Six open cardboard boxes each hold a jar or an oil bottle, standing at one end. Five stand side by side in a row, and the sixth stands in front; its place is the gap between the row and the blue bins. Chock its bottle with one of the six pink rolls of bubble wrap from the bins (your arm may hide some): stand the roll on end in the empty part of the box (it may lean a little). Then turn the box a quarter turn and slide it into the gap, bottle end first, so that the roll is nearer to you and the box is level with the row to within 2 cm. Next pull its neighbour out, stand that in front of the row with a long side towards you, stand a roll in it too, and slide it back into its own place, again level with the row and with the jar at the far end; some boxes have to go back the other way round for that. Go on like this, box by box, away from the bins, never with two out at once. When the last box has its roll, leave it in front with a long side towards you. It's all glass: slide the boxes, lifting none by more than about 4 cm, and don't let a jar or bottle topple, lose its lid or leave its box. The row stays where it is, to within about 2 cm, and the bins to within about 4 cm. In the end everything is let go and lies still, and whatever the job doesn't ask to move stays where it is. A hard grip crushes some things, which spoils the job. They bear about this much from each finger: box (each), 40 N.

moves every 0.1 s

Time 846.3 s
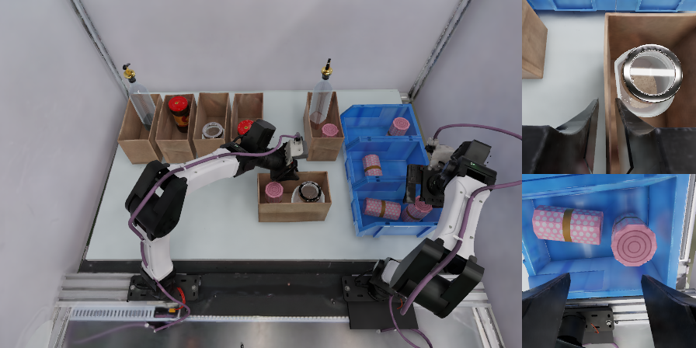C559 R608701344503592539599503487077 L524707370586551502502501400016

R551505507500503498500 L497506497499499501491
R539497510503502497500 L498503498499500500494
R523493512505499497500 L499500499500500500488
R513491511505499498500 L500498500500500500492
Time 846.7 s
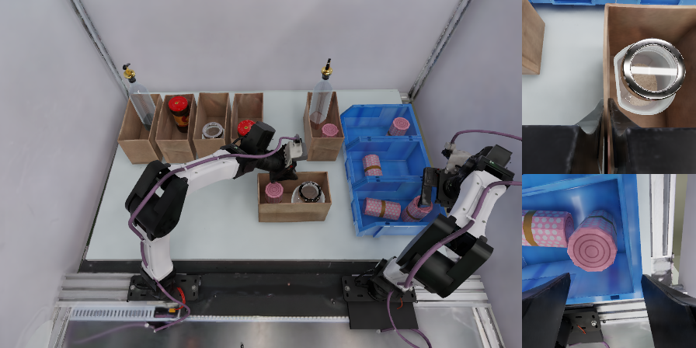C559 R618705343504593536598502483077 L524709370586552503503500400003

R508490511505498498500 L500495500500499500500
R506490511505498498500 L500493501500498499500
R506490511505498498500 L501488507500492498500
R506490511505498499500 L503483512502486498500
